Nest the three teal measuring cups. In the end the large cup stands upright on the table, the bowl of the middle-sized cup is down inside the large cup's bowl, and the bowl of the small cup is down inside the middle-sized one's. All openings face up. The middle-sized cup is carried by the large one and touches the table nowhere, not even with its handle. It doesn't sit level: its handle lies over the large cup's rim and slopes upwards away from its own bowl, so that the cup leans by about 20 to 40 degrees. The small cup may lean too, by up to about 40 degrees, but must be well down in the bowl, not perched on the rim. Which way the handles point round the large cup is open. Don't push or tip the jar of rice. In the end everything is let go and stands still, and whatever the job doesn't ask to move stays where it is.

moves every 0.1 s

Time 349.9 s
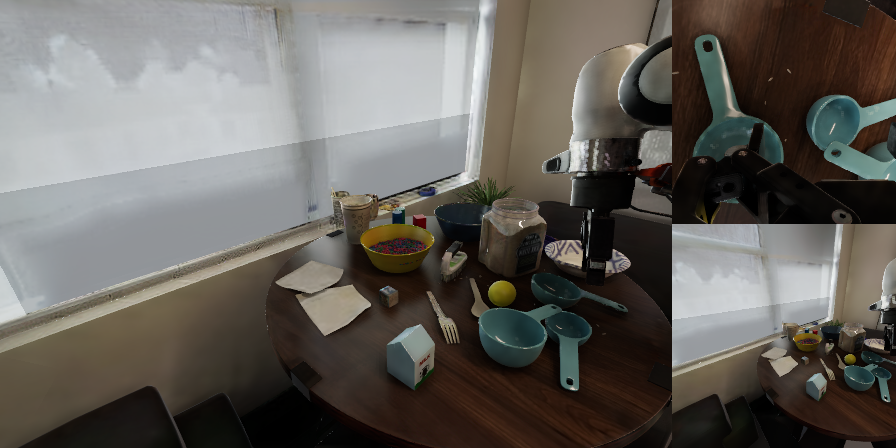C523 R597582363492596472447473420089e678487294

R505498504503498499460
R511495509506496499460
R521493518511493498460
R527491523514491497464
R527490522514492498474
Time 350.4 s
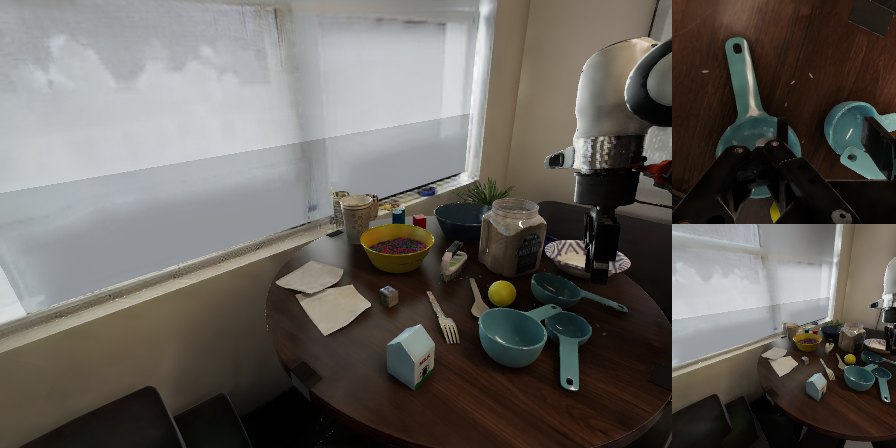C523 R601581367497598479451480415053e679488293

R525496520514493499483
R521503517513493500492
R519507514513493500500
R516508512511494500500
R514506509509495500500
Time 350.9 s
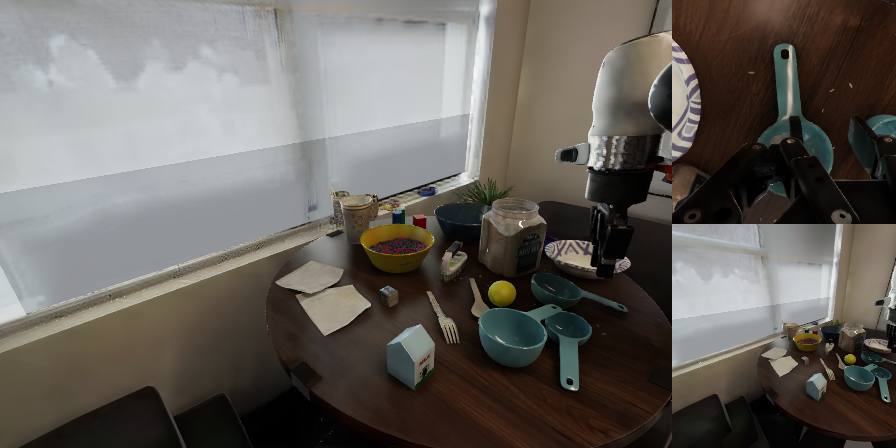C523 R607582372500600490456491410040e683489289

R511506508508496500500
R510506508508496501500
R509507508508497501500
R510507508508497500500
R509505507507497500500
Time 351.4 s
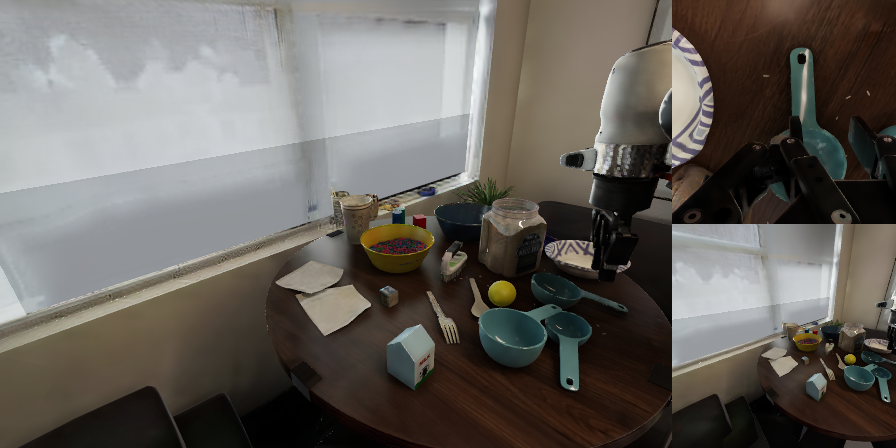C523 R609585374500600496459496409040e684490287

R507503505506497500500
R505500504505498500500
R505499504504498501500
R504498505504499501500
R505499505504499501500
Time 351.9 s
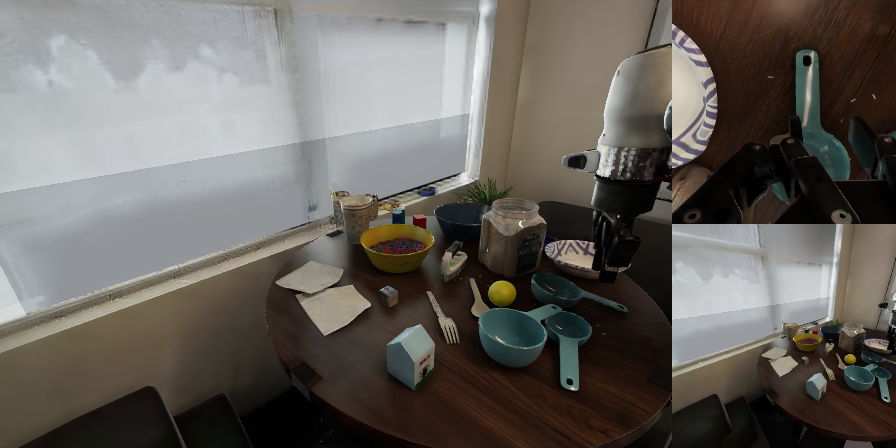C523 R610585375500600498460498408040e685490286

R504499504503499500500
R503499501
hold
hold
hold
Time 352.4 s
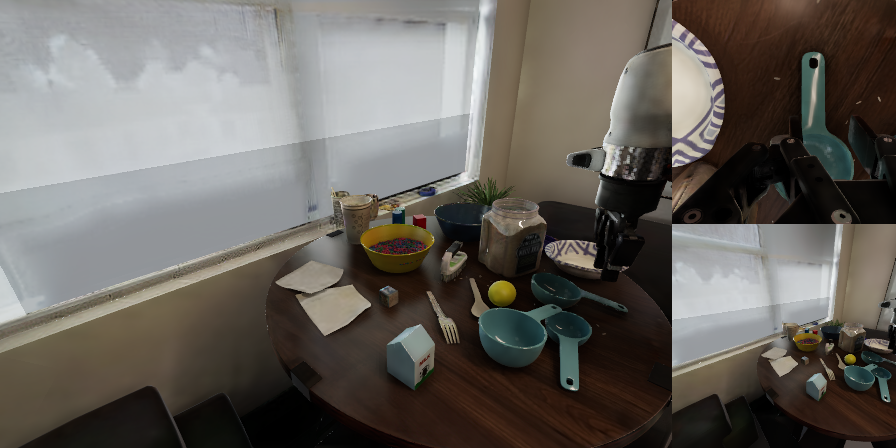C523 R611585375500600500461500408040e685491284

hold
hold
R499510501
R499519501
R500530501
R500537501
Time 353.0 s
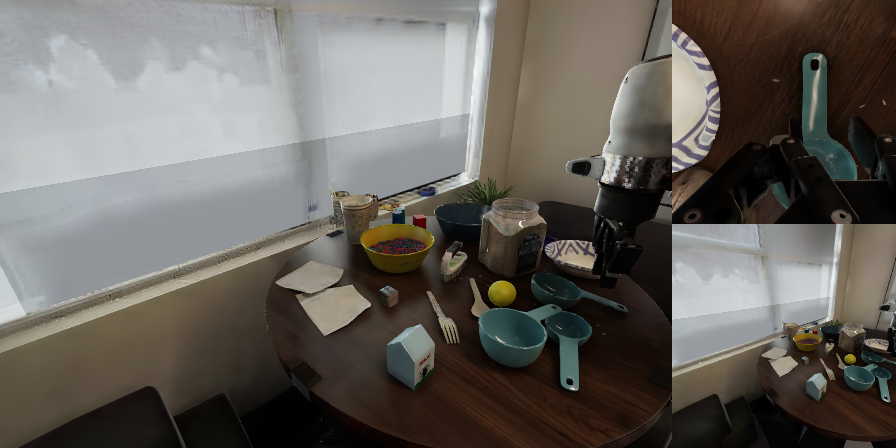C523 R611589375499600501461501408040e684491284

R500537502
R500534502
R500525503
R500518503
R500511503
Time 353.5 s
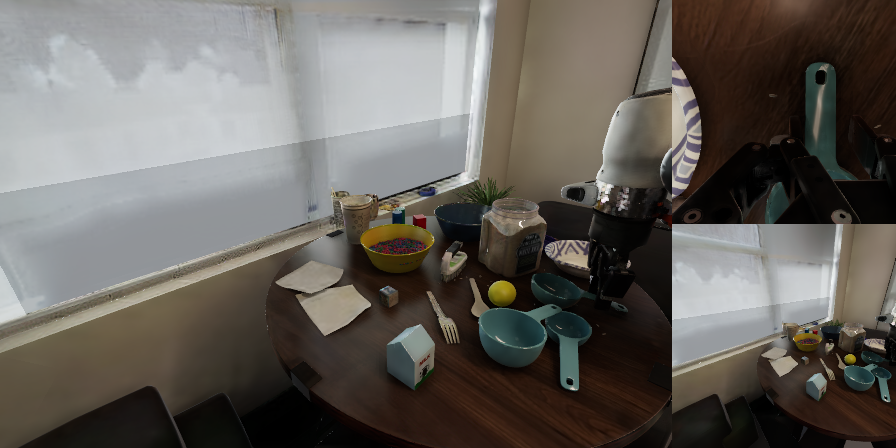C523 R611599375500600501461501408040e681489287

R500506503
R500503503
R500502503
R500502503499501500460
R500502503499501500460
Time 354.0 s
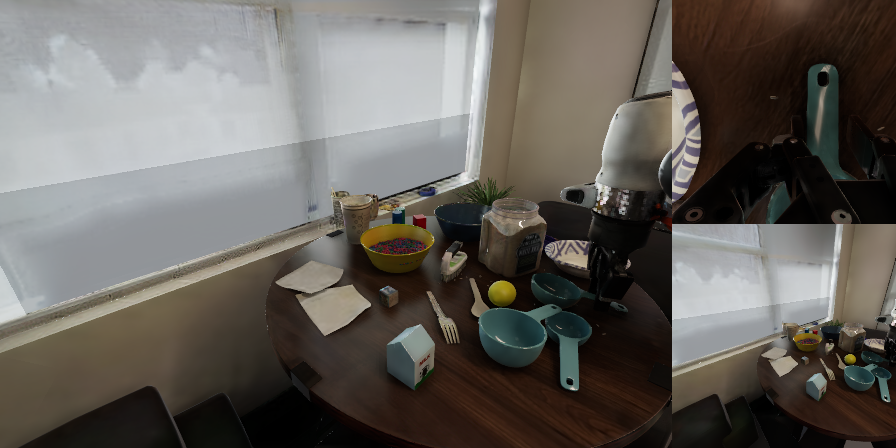C523 R611600375500600501461501408033e681489288

R499502502499501500463
R498501502500500500473
R498500501500500500479
R498499500500500500479
R498499500499500500479
R498499500
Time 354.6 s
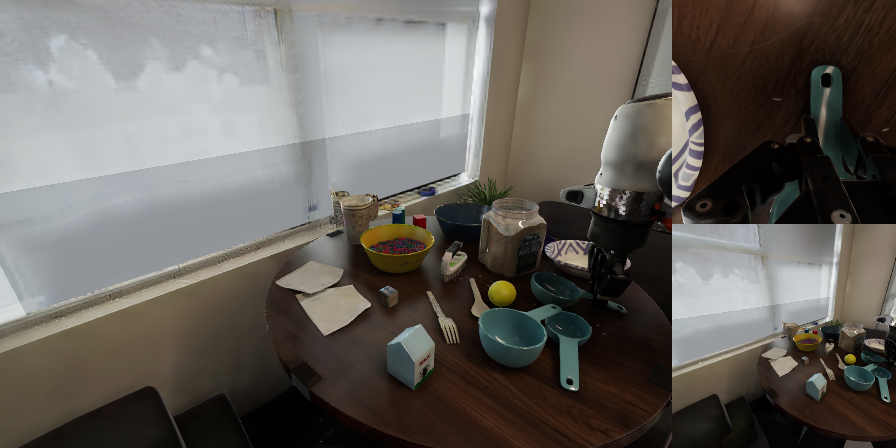C523 R611601375500600501460500408022e681489289

R498499500
hold
hold
R499488498500497499490
R500477498499494498490
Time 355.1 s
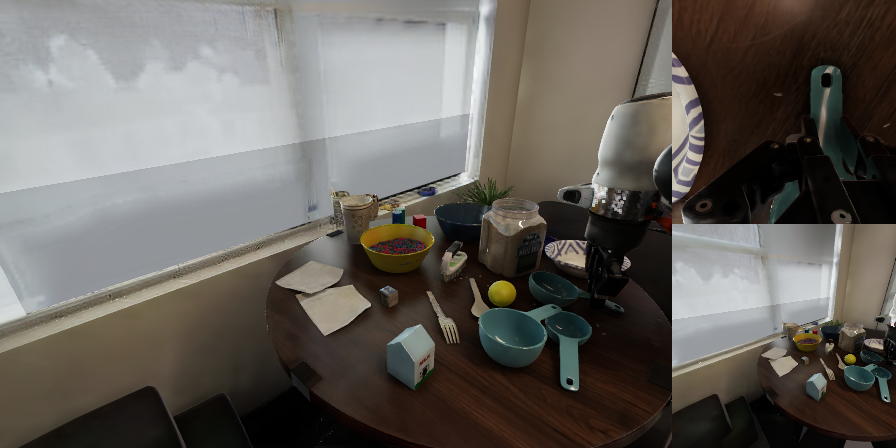C523 R610600376500600500462500408022e680488290

R500468497498487496490
R500461497498481494490
R501459496498477493490
R501459495498475493490
R500461494498474492490
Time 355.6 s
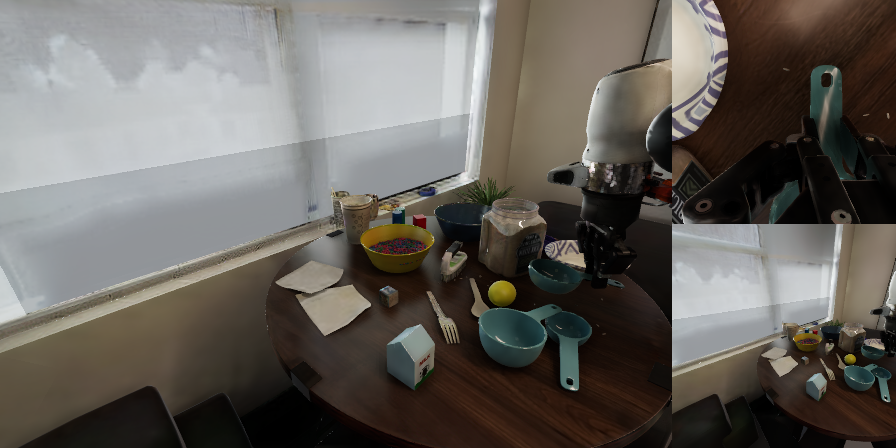C523 R609589376507600499485500401022e681488291

R499463494499473492490
R495467494500473491490
R492470493500473491490
R487473492500473491490
R483476492501473490490
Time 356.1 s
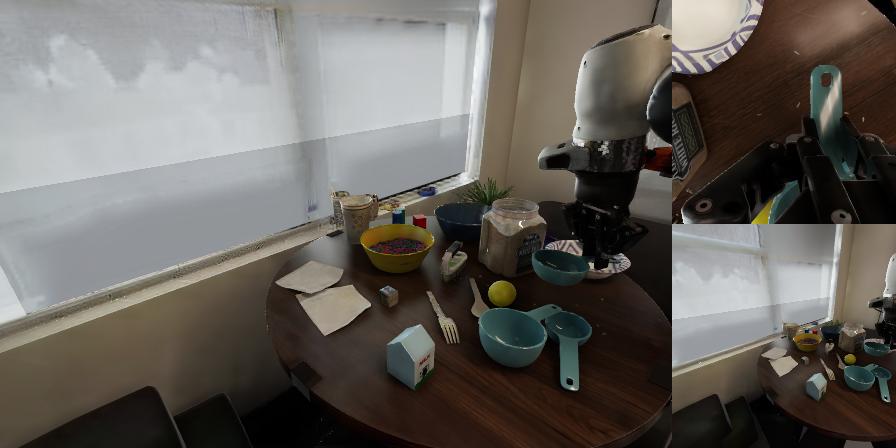C523 R605579375515599504519501402022e681488293

R479479493501473490490
R476482493502473490490
R473484493502473490490
R471486493503474490490
R470487492503474490490
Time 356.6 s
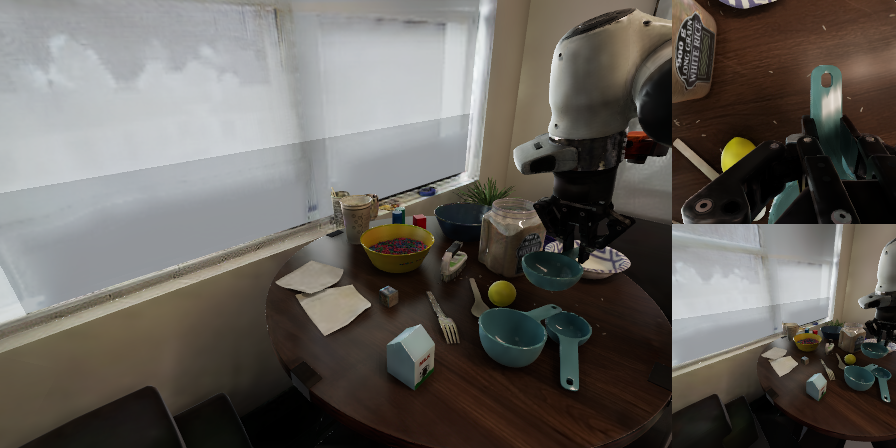C523 R595575374521597513548501412022e677487296

R470487492504474491490
R469487492504474491490
R469487493505474492490
R467487493506473492490
R465488493506473493490
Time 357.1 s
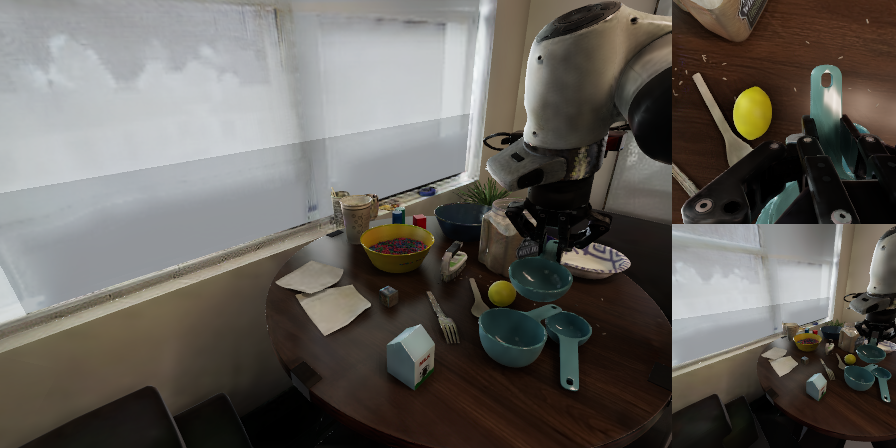C523 R582571371523593528577500436022e671486299

R463491494506473494490
R463493495507474496490
R474495497505481497490
R477496497505482498490
R479497497505482498490
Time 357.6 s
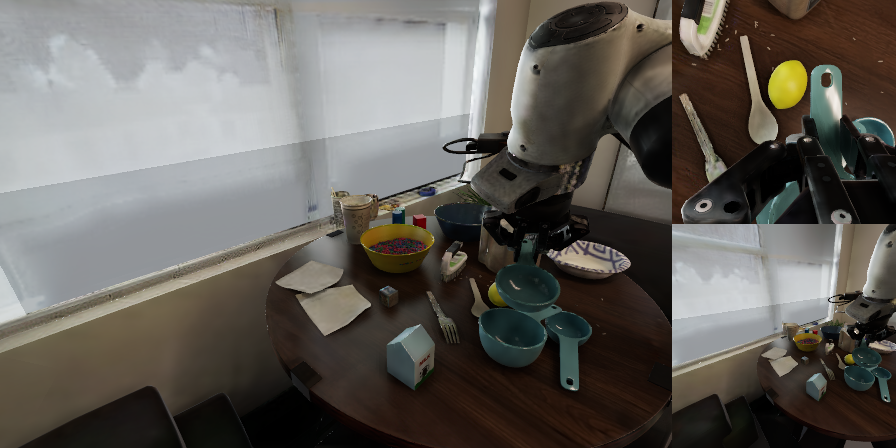C523 R571571370519590540592498460022e667485301

R481496497505483499490
R483498496504484499490
R486500496504486500490
R489501496504487500490
R492502496504488500490
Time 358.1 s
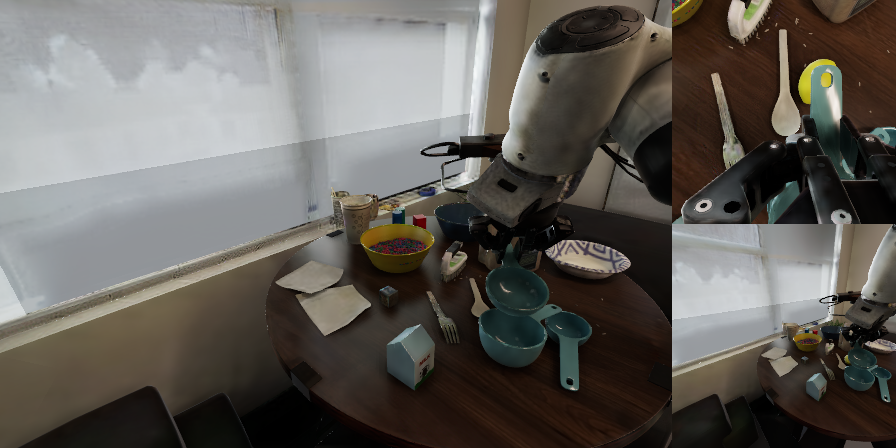C523 R564571369513587547597498477022e666485301

R495501495503491500490
R496502495503491500490
R495502495503491500490
R496502495503492501490
R499501495502494501490
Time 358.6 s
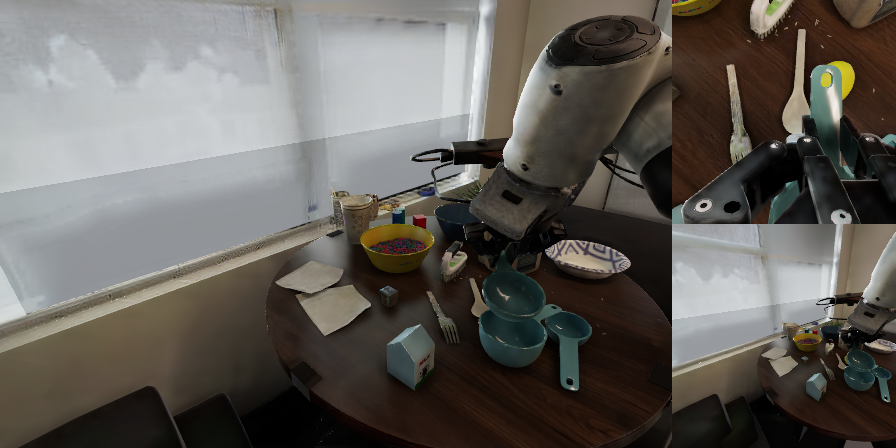C523 R561572369509586550599498486022e666485301

R501500496501497501490
R503499496
R503498497
R503498497
R504498497
R504498498
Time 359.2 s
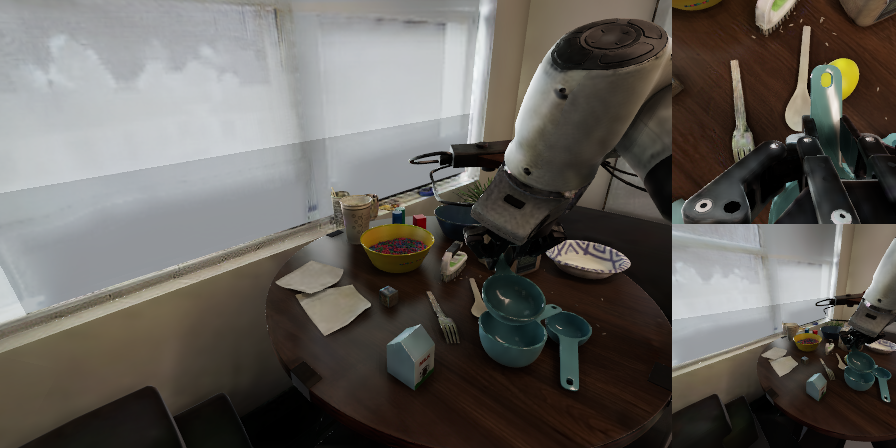C523 R560572368508586551599498489022e666485301

R505497499
R504498501
R503499501
hold
hold
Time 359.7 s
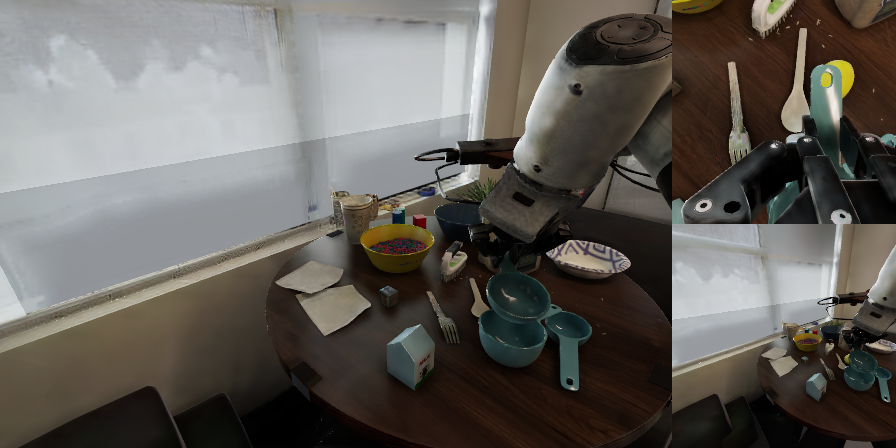C523 R562571368507585551599499489022e668485300

hold
hold
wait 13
R499498500
R497507502501499500490
R496516504502498501490
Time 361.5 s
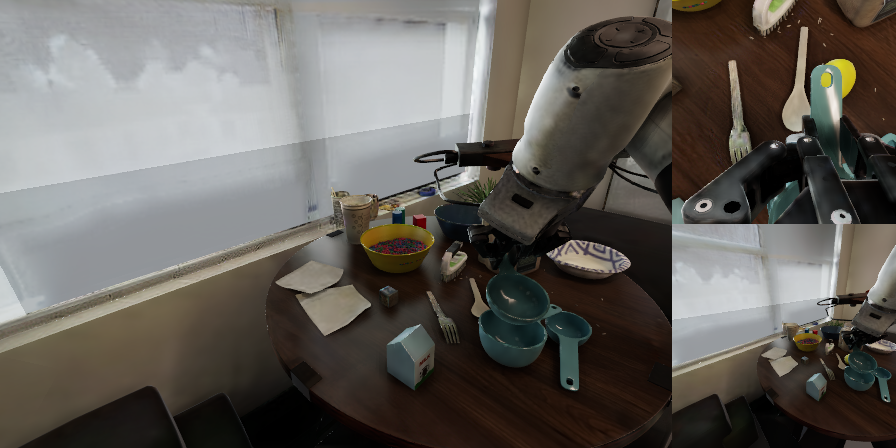C523 R561572368506586551599499489022e667485300

R497526504
R500534504
R503533503
R504529502
R504524502503501500490
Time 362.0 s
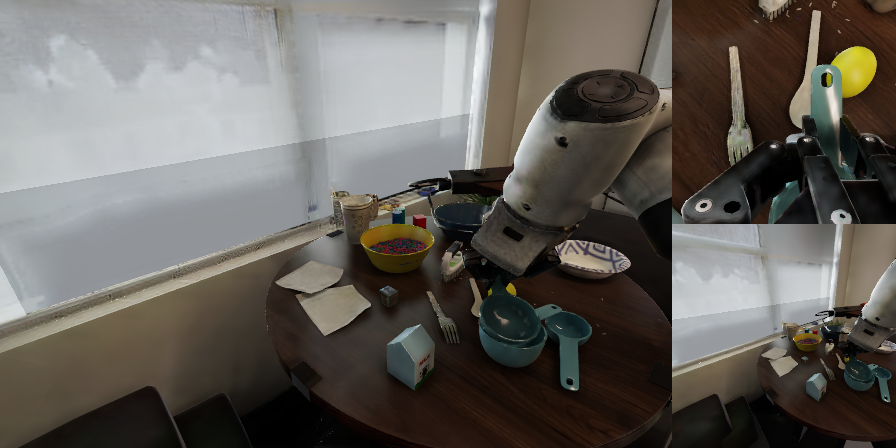C523 R559582368506586551600498491022e663485302

R504521502503501501490
R504518501503501501490
R504515501503501501490
R504510501
R503506501
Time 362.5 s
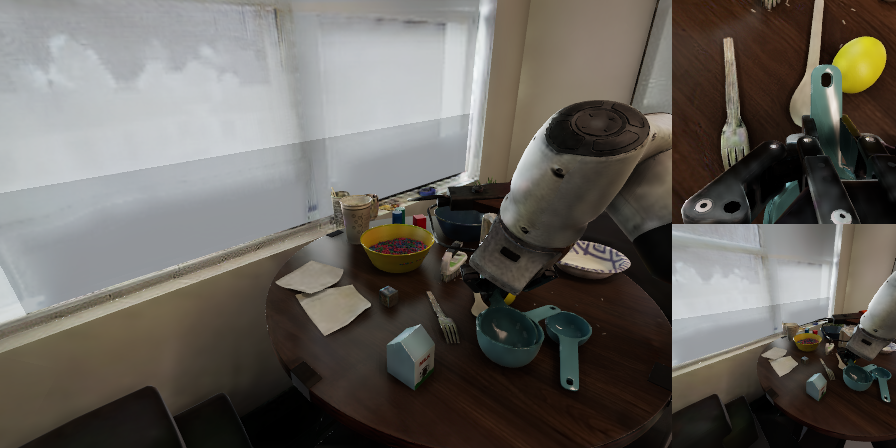C523 R560588369506585552600498491022e661485303

R503503501502501501519
R503502501502501501519
R503501501502501501519
R503501501502501501511
R503502500
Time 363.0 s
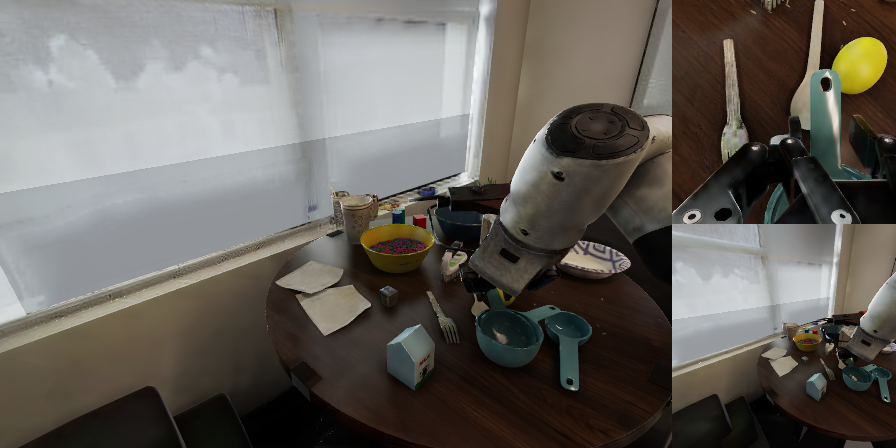C523 R560588369506585552600499491041e661485303

R503502500
R503501500
R502499500
R502498500
R501498500
R501498500
R501498499
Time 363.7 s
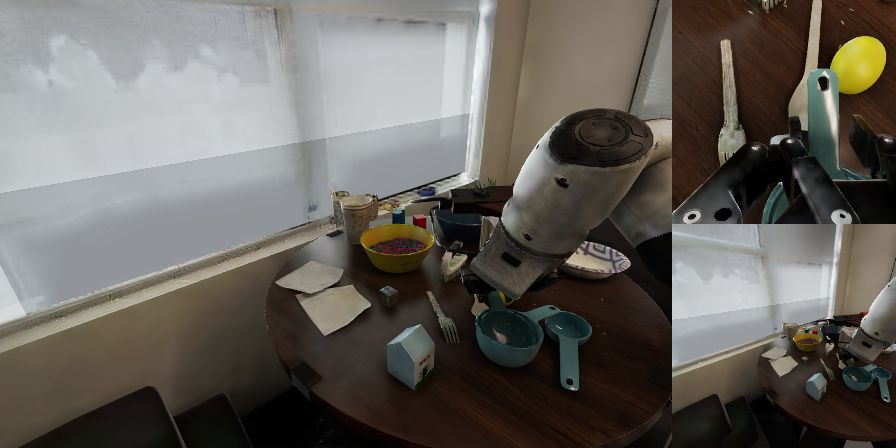C523 R560589369506585553600499490041e661485303

R501488497
R501479494501501500500
R502460494503505501500
R505445494504509500500
R509447482506513500500
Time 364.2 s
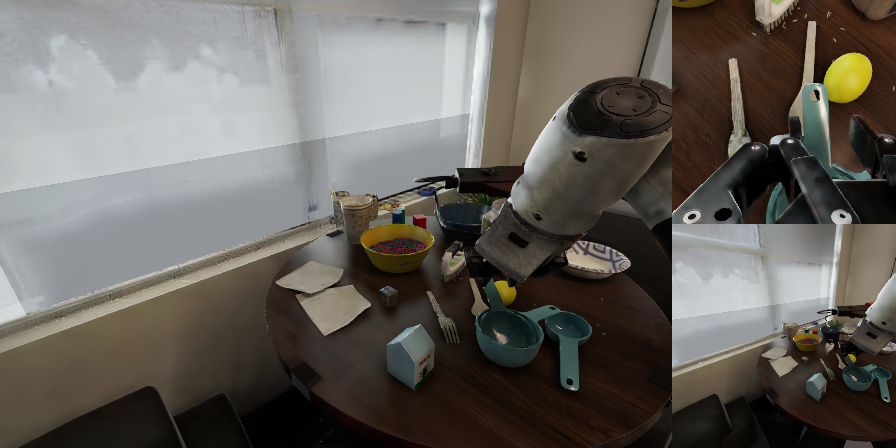C523 R560578369506582557599502487041e665485300

R513457469506515499500
R513473463504514499500
R515490456503513498500
R516501454502512498500
R517507453502512498500
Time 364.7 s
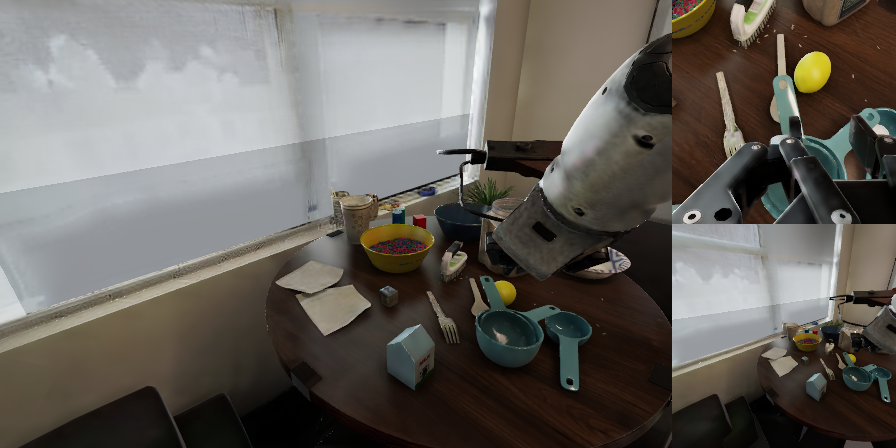C523 R564570357513576563596506473041e669486295

R518516453502512498500
R519522453503512497500
R519525456503512497500
R517527461502511497500
R513527468501510497500
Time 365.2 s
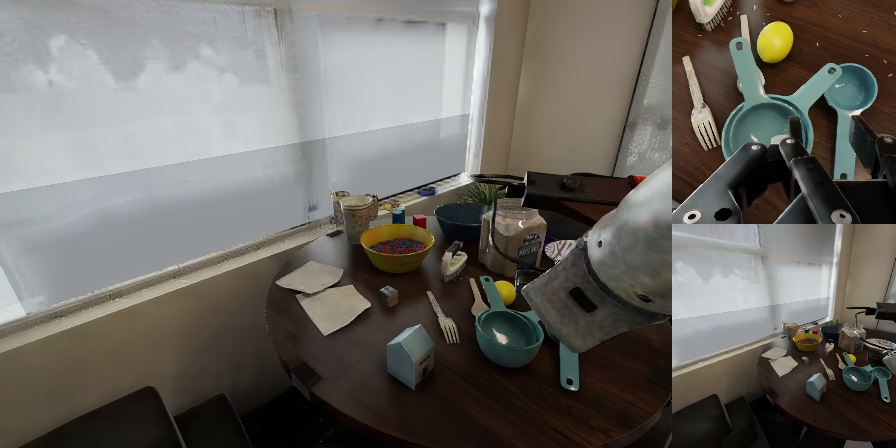C523 R570577343520572567593509463041e668486294

R511525474500509496500
R509522478500508496500
R508518480499507496500
R506513482499506496500
R506511484499506496500
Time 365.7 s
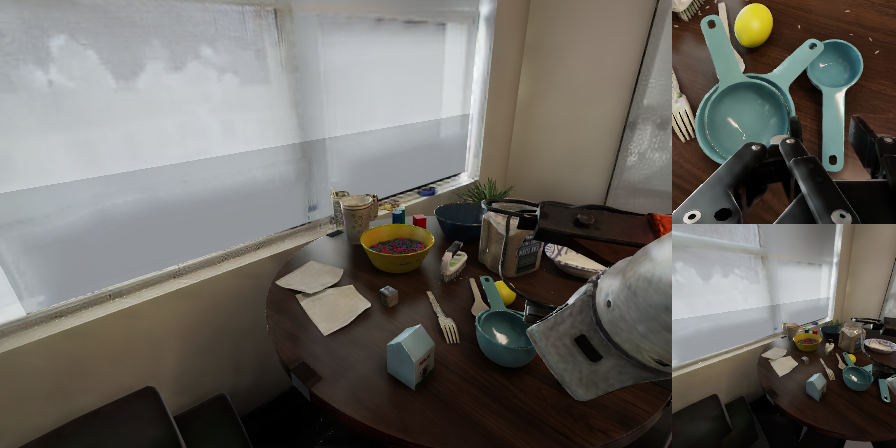C523 R571583339524570567590509458041e664486294

R506510484499505496500
R505510485498505496500
R505510484498505496500
R506510485498505496500
R505508485499504496500
